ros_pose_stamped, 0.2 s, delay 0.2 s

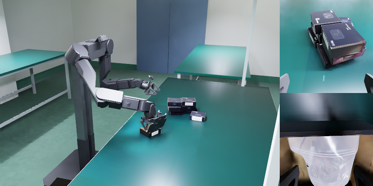R 529 -206 31, 6 -5 -100, 88 -48 7, 72. L 446 234 143, 94 0 -35, 0 -100 0, 99. Camera 998 -1660 851, -33 88 -34, 94 35 0
right_pose: {position: {x: 0.5288, y: -0.2064, z: 0.0310}, orientation: {x: 0.859, y: 0.511, z: 0.012, w: 0.035}}
right_gripper: {position: 0.0723}
left_pose: {position: {x: 0.4461, y: 0.2345, z: 0.1433}, orientation: {x: -0.821, y: -0.001, z: -0.571, w: 0.001}}
left_gripper: {position: 0.0988}

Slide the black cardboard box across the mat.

right_pose: {position: {x: 0.4897, y: -0.1488, z: 0.0334}, orientation: {x: 0.827, y: 0.561, z: 0.020, w: 0.031}}
right_gripper: {position: 0.0757}
left_pose: {position: {x: 0.4594, y: 0.2397, z: 0.1468}, orientation: {x: -0.834, y: 0.059, z: -0.548, w: -0.029}}
left_gripper: {position: 0.0924}
